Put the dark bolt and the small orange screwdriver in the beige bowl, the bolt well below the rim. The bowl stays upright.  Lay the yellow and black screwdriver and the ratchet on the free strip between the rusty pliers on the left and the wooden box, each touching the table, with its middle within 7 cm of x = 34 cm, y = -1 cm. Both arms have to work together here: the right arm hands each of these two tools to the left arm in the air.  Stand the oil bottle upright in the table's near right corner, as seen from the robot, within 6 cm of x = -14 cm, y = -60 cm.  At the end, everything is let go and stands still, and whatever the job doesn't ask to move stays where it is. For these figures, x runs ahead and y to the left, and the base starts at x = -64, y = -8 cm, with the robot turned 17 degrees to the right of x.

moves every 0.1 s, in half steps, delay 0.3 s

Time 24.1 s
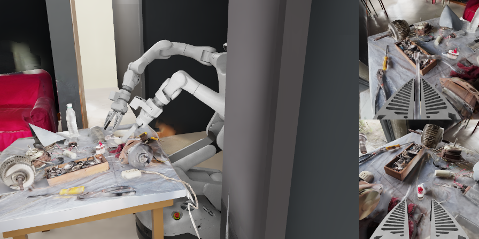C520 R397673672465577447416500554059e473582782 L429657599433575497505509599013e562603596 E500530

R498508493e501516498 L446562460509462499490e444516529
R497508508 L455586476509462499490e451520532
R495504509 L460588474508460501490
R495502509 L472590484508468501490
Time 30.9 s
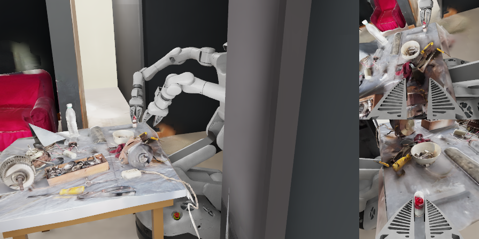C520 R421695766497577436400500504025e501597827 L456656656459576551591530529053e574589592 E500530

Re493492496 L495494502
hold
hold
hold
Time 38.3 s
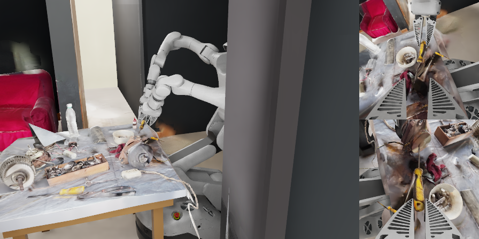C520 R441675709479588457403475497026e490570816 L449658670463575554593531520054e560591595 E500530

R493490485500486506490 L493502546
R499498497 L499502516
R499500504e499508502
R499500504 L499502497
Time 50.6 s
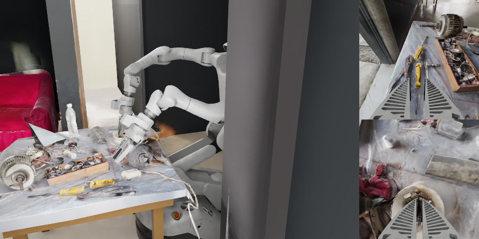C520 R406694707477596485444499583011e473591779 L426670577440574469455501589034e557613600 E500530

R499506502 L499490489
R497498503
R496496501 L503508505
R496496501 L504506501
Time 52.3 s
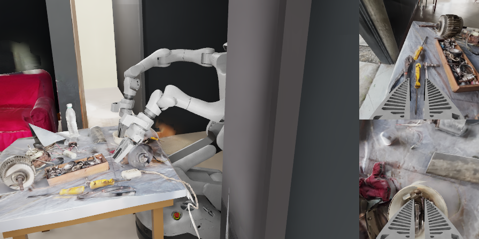C520 R406697707477596485444500583022e473593779 L426670577440574469455501589034e557610599 E500530

R500434500500496500500
R499426496500480500500
R499436497499466502500
R507450498498462499500
R515456499496460499500
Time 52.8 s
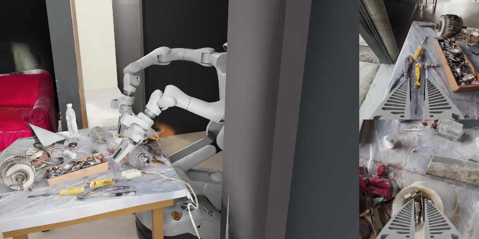C520 R406690707478596485441499581022e473591779 L426670577440574469455501589034e557610599 E500530

R531470502498460499500
R542482508498462499500
R547492510499460497500
R548494508498460499500
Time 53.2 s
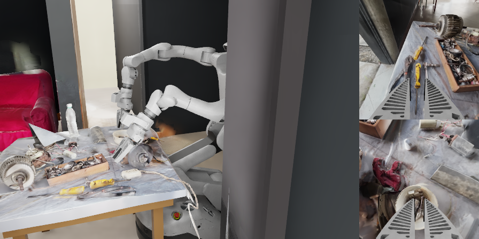C520 R408681707482596478421499562022e473585781 L426670577440574469455501589034e557610599 E500530

R551494507498460499500
R551494507496460499500
R551494507496460499505
R552494509496460501505
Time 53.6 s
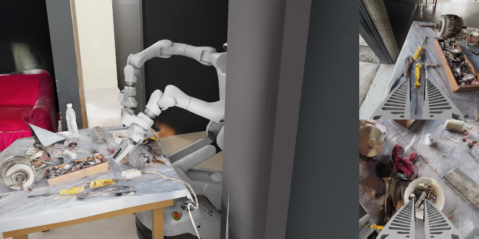C520 R418681710491596475406500534022e475580790 L426670577440574469455501589034e557610599 E500530

R552494507496460501500
R552494507498460499500
R552494507498460499500
R552494507498458499500
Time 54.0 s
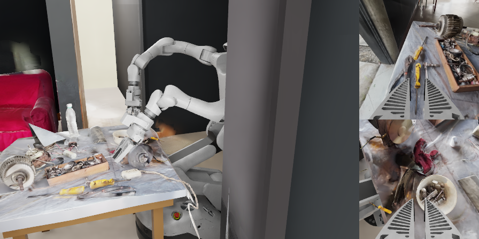C520 R427681713497596472400500509025e478578797 L426670577440574469455501589034e557610599 E500530

R554494510498458499500
R554496510496460499500
R554496510497460497500e511508523
R554496510499460497500e510510520
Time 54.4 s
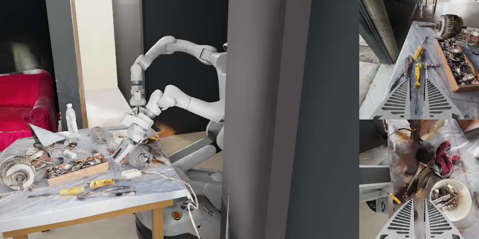C520 R437680715505596472402500481025e480576802 L426670577440574469455501589034e557610599 E500530

R556504510499460497505
R556508510499458497505
R545518509499458497500
R538524507499460497500
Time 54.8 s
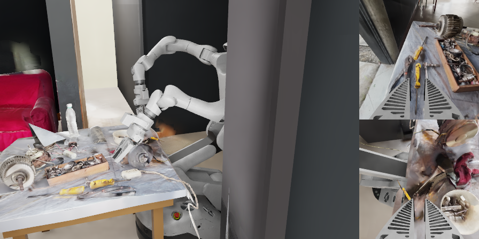C520 R446680717513596474411499454026e482577806 L426670577440574469455501589034e557610599 E500530

R527538507501460498500
R520548505501458498500
R518550502501460498500
R517546499501464498500
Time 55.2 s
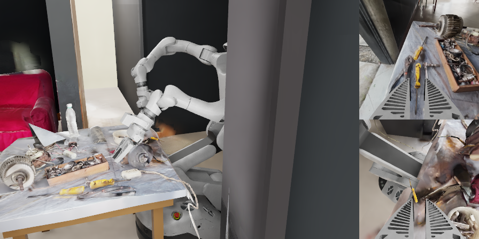C520 R454684719520595478430498428029e481579805 L426670577440574469455501589034e557610599 E500530

R518548498501478498500
R518554496501490498500
R514536496e494504485
R510516501e496494492
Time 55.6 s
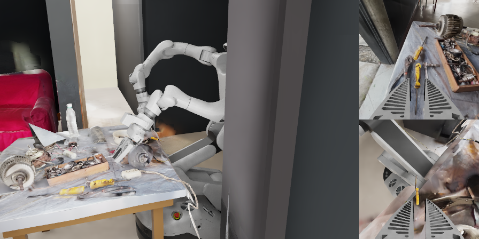C520 R455692719524595483447499415029e479583800 L426670577440574469455501589034e557610599 E500530

hold
hold
hold
hold
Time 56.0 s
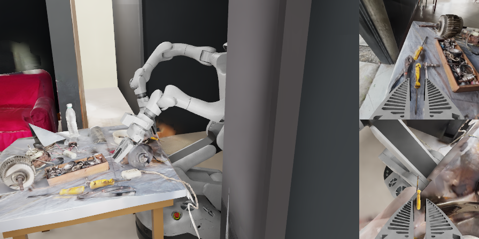C520 R457698718525595484450499414029e478585798 L426670577440574469455501589034e557610599 E500530

hold
hold
hold
hold
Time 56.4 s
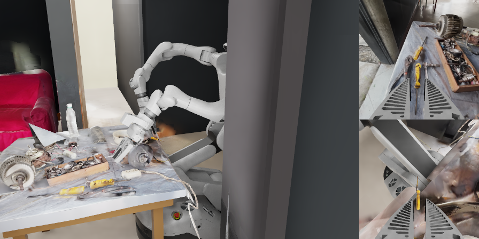C520 R457698718526595484450499413029e478584798 L426670577440574469455501589034e557610599 E500530

R503504499
R504508499
R507510498
R509514499501500498500
R508516501
R506514500
R507514498
R506516500
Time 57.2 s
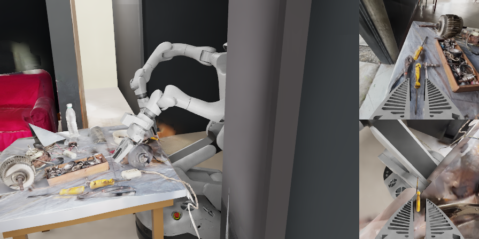C520 R458699718526595484450499413029e478585797 L426670577440574469455501589034e557610599 E500530

R508514501e496494492
R506512502e496494492
R501504496
R501506496
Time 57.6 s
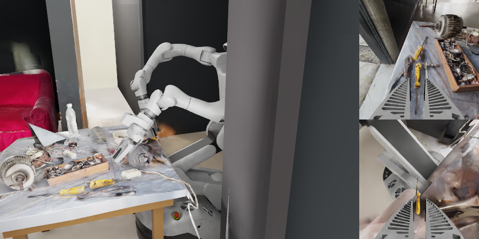C520 R459701717526595484450499414029e477585797 L426670577440574469455501589034e557610599 E500530

R503508499
R502506501501500498471
R502504501501500498471
R504504501500500500489
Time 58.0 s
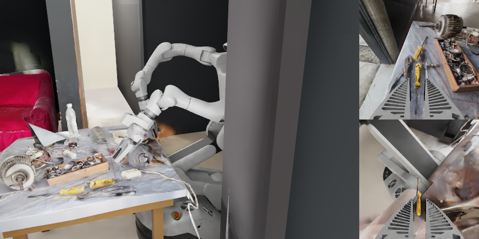C520 R460702717526595484450499414029e477585796 L426670577440574469455501589034e557610599 E500530

R504502499500500500493
R502502501500500500493
R497502501500500500493
hold
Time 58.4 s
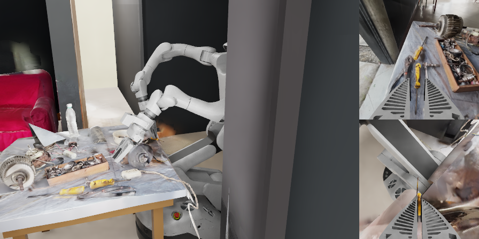C520 R460703717527595484450500414007e477585796 L426670577440574469455501589034e557610599 E500530

R500500500
hold
hold
hold
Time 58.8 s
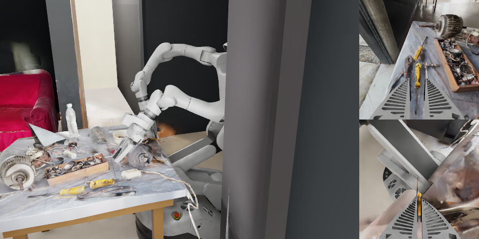C520 R460703717527595484450499414007e477585796 L426670577440574469455501589034e557610599 E500530

R500466500
R500430500
R494406494499518502493
R491402495501534503493
R473420497501540503493
R456440498503540503493
R432468496503540503493
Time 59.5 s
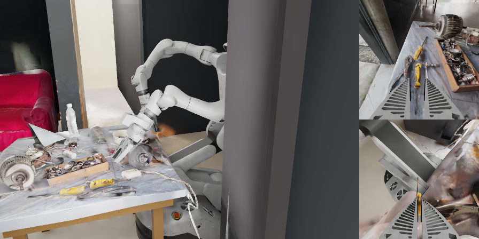C520 R460690717526595482443500418007e479579799 L426670577440574469455501589034e557610599 E500530

R412484491501540503493
R406496491501540503493
R408502492504540501493
R408502492504540501493
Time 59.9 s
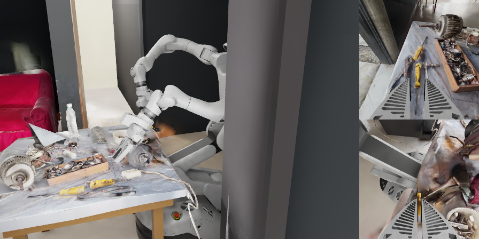C520 R450681716519596478422501437007e480574802 L426670577440574469455501589034e557610599 E500530

R408502492503540503493
R408502492501540503493
R408502492502540501493
R420516494504540501493
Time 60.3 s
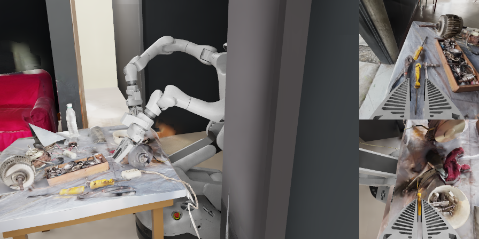C520 R431680715511596476408501462007e477576795 L426670577440574469455501589034e557610599 E500530

R435526493504538501493
R466544495502530501493
R491558497502522501493
R503554499501510498493
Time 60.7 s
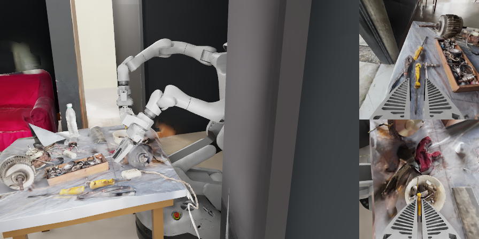C520 R414681714502597475401500489007e474580787 L426670577440574469455501589034e557610599 E500530

R505544497e499534496
R502530494
R504528499
R500514500
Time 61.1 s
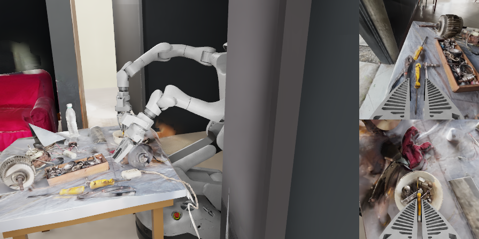C520 R410691714499597477400499502007e474585783 L426670577440574469455501589034e557610599 E500530

R497504497
R497498495
R497498495
R497498495
